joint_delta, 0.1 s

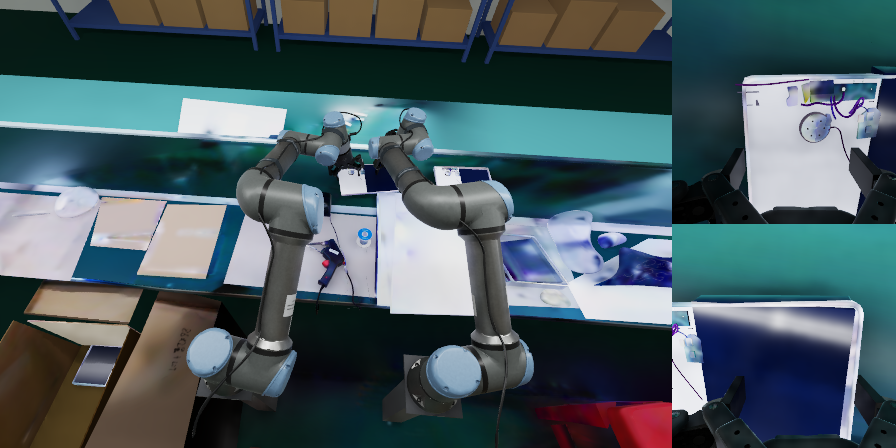R joints -76 -145 -53 -71 103 4, 817 -177 37, -4 22 -98, 16 -96 -22, 88. L joints -99 -144 -56 -66 78 -21, 790 -15 36, 4 -22 -97, 17 -96 22, 87. Camera -186 -10 1079, 57 2 -82, 7 -100 2

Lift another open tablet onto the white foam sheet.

R495523458523501499500 L490507492501500498501
